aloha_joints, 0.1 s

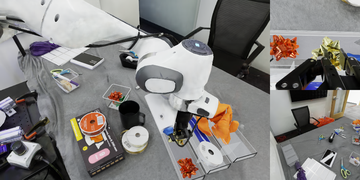R joints -42 58 0 -65 0 122 -22, 564 -503 73, -3 2 -100, 36 93 1, 24. Camera 269 -720 609, 40 62 -67, 81 -58 -5
[-0.730, 1.015, 0.002, -1.141, 0.000, 2.130, -0.383, 0.27]

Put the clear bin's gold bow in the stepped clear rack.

[-0.732, 1.043, 0.006, -1.146, 0.002, 2.196, -0.385, 0.00]
